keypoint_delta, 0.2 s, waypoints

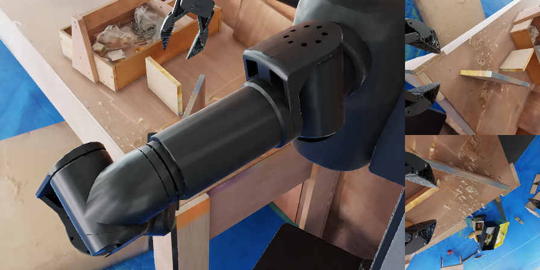R -67 815 1132, -38 86 -34, -92 -40 3, 60. L -81 939 784, 3 68 73, 100 0 -5, 55. Camera 1037, 0 70 71, 100 0 0

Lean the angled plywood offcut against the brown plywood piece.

R500500500504502500496498500 L501504489501499504491499500
